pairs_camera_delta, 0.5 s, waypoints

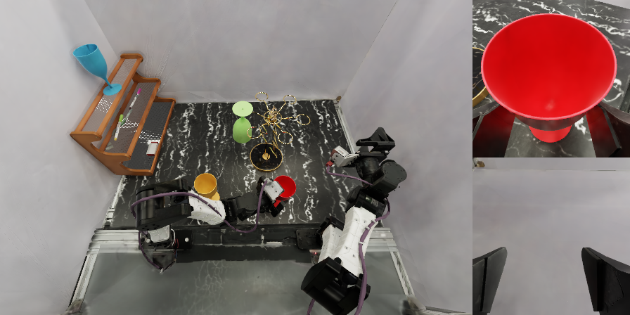R 451 -62 676, 5 -86 51, -3 -51 -86, 88. L 167 137 773, 85 -37 39, 52 73 -44, 75. Camera 851, -3 -51 -86

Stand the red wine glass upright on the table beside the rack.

L: position x=+0 y=+8 z=+11 rotation rx=-1.4 ry=+0.2 rz=-0.1 grip=+14
